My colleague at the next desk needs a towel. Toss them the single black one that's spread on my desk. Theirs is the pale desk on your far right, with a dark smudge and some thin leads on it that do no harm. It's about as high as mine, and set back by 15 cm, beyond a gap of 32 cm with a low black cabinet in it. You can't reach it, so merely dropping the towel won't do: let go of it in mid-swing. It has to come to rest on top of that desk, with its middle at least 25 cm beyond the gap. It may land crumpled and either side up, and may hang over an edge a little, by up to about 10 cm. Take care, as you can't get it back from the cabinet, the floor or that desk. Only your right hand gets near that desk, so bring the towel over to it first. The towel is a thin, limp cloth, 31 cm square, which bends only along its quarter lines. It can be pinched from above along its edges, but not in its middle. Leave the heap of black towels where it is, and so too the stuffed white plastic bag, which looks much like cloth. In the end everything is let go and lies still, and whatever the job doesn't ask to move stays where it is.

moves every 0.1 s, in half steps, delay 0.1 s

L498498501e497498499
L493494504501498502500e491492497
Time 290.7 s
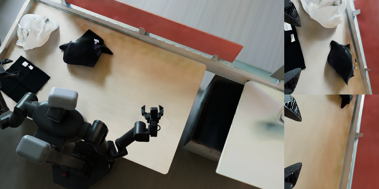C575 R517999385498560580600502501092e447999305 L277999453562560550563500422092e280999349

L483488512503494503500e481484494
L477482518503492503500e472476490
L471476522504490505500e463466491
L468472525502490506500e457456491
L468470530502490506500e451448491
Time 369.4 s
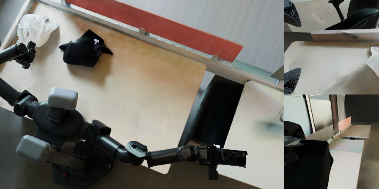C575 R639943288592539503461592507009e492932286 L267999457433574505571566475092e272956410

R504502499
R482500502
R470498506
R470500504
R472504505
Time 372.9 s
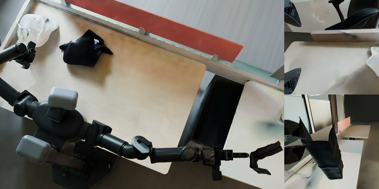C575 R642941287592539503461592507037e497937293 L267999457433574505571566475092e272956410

R488476502500500500540
R488476502500500500540
R489476504500500500538
R488476502500500500525
R489476504500498500513
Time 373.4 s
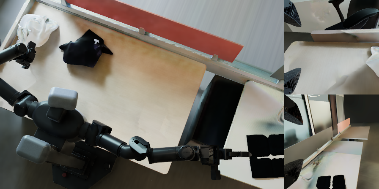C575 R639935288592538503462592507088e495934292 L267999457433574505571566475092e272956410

R492488501
R498496501
hold
hold
R501506502
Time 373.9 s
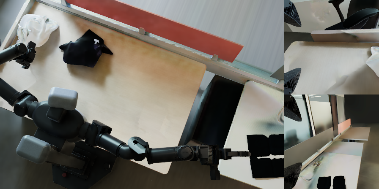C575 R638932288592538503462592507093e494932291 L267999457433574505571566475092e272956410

R501506502
R501504502
hold
hold
hold
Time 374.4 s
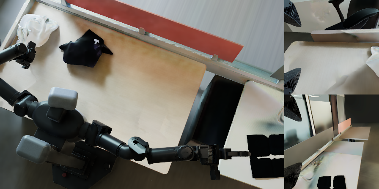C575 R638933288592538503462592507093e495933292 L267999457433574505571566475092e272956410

hold
R501508510e503502503
R509524541506492500500e506508504
R519546589513482502500e513520508
R523574627520476502500e521534512
R519592673530468501500e522542510
R508600708540464501500e524550509
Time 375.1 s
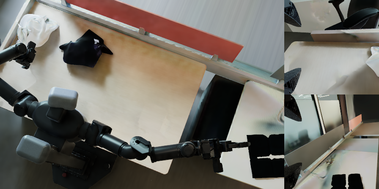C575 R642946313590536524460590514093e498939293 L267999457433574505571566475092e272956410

R490604731549464503500e528562514
R469598744561462505500e526570515
R448582745570464508500e525580517
R434564726578472514500e523588518
R420544705588480519500e516594516
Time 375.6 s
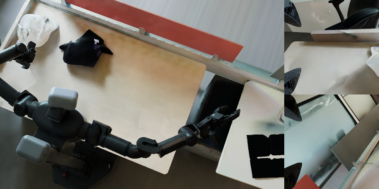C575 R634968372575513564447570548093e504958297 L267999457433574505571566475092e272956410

R418526666595490526500e509600516
R423518624598498535500e501604516
R436518580599506545500e493610517
R452532528603516557500e484616514
R463562495598522567500e475614513
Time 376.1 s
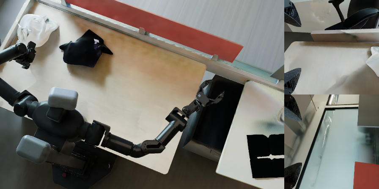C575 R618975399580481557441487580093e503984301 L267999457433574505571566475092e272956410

R467592469590528575500e464612512
R462624454585530584500e455610511
R448652450578528590500e446606507
R428672454572524596500e437600506
R401676463566520598500e430594504
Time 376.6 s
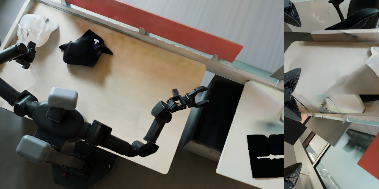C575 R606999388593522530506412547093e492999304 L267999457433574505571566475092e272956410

R375668474562516598500e423586504
R354652485557512595500e419578504
R340628494551506591500e417568502
R330596503549502583500e416560500
R330566503546498575500e416550500
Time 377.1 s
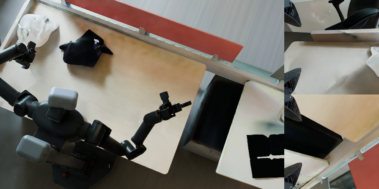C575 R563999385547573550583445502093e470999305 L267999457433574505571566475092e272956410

R336540506542494568500e418542502
R350516499537494560500e425534502
R365498500533492550500e431526502
R383488497531492542500e437520500
R403482492526494534500e448516501
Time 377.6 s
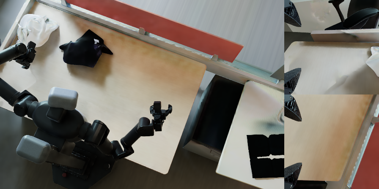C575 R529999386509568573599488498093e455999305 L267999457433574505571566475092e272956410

R423480492519496525500e458510499
R446484495515496518500e471506501
R471490495508496510500e484504501
R490496495e494502500
hold
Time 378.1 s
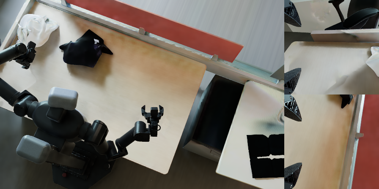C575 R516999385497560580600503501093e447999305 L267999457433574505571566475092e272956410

hold
hold
hold
hold
hold
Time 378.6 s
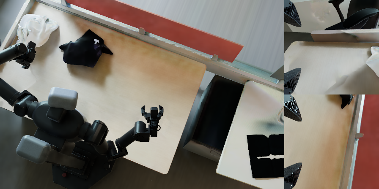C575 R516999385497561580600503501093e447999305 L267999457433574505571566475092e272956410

hold
hold
hold
hold
hold
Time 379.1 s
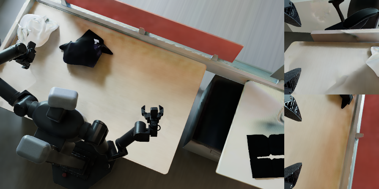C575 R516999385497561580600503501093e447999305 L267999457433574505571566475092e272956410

hold
hold
hold
hold
hold
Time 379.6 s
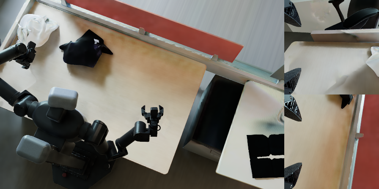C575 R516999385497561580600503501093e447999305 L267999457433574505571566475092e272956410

done
